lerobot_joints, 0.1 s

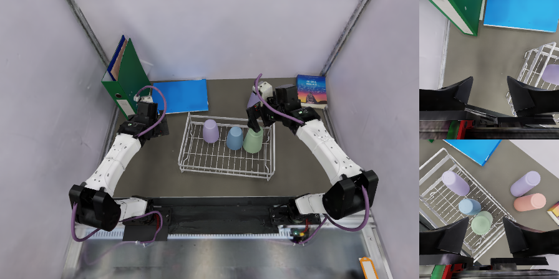R joints 18 77 72 -36 -16 -14, 342 -155 224, 59 49 -65, 63 -78 -2, 86. L joints -14 71 62 -41 -21 -19, 315 282 182, 65 21 -73, 25 -97 -6, 86. Camera -163 8 944, 49 4 -87, 0 -100 -4
{"right_j1.pos": 17.6, "right_j2.pos": 77.5, "right_j3.pos": 71.6, "right_j4.pos": -36.1, "right_j5.pos": -16.1, "right_j6.pos": -13.8, "right_grip.pos": 100, "left_j1.pos": -13.7, "left_j2.pos": 71.2, "left_j3.pos": 61.8, "left_j4.pos": -41.5, "left_j5.pos": -21.2, "left_j6.pos": -18.8, "left_grip.pos": 100}

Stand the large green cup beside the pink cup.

{"right_j1.pos": 19.7, "right_j2.pos": 75.3, "right_j3.pos": 68.0, "right_j4.pos": -34.6, "right_j5.pos": -11.5, "right_j6.pos": -11.3, "right_grip.pos": 100, "left_j1.pos": -13.7, "left_j2.pos": 71.2, "left_j3.pos": 61.8, "left_j4.pos": -41.5, "left_j5.pos": -21.2, "left_j6.pos": -18.8, "left_grip.pos": 100}
